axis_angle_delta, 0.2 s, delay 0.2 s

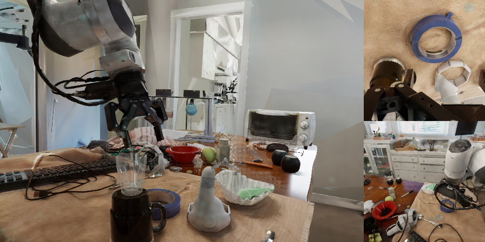R 469 74 152, 8 -36 -93, 100 -2 9, 80. Camera 159 -368 262, 69 72 -10, 73 -69 4

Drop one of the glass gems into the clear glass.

position: 5.8 2.8 -1.3; rotation: 0.97 0.04 -0.25 21.9; gripper: 4.0
